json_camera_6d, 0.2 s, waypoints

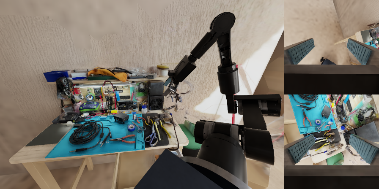R 131 -26 544, -41 62 67, 22 -65 73, 84. L -563 247 -111, -40 64 66, 20 -64 74, 83. Base. Head -46 22. Camera 486, -1 -93 -37
{"right": {"position": [0.131, -0.026, 0.544], "rotation": [-0.885, -0.447, -0.132, 0.219, -0.648, 0.730], "gripper": 0.084}, "left": {"position": [-0.563, 0.247, -0.111], "rotation": [-0.895, -0.427, -0.126, 0.204, -0.643, 0.738], "gripper": 0.083}, "base": [0.000, 0.000, 0.000], "head": [-0.803, 0.382]}

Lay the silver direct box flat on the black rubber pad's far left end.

{"right": {"position": [0.131, -0.026, 0.544], "rotation": [-0.885, -0.447, -0.131, 0.219, -0.648, 0.730], "gripper": 0.084}, "left": {"position": [-0.563, 0.247, -0.111], "rotation": [-0.895, -0.427, -0.126, 0.204, -0.643, 0.738], "gripper": 0.083}, "base": [0.000, 0.000, 0.000], "head": [-0.845, 0.383]}
